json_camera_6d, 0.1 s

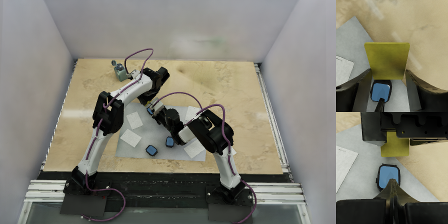R -72 -7 1080, -62 -54 57, 73 -66 17, 0. L -120 -71 1093, -44 9 90, 64 -67 38, 54. Camera 966, 2 -50 -86
{"right": {"position": [-0.072, -0.007, 1.080], "rotation": [-0.287, -0.519, -0.805, 0.730, -0.663, 0.168], "gripper": 0.000}, "left": {"position": [-0.120, -0.071, 1.093], "rotation": [-0.634, -0.736, -0.236, 0.639, -0.671, 0.376], "gripper": 0.054}}

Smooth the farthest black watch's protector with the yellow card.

{"right": {"position": [-0.077, -0.024, 1.067], "rotation": [-0.231, -0.477, -0.848, 0.742, -0.650, 0.164], "gripper": 0.000}, "left": {"position": [-0.127, -0.098, 1.064], "rotation": [-0.627, -0.727, -0.280, 0.642, -0.685, 0.343], "gripper": 0.013}}
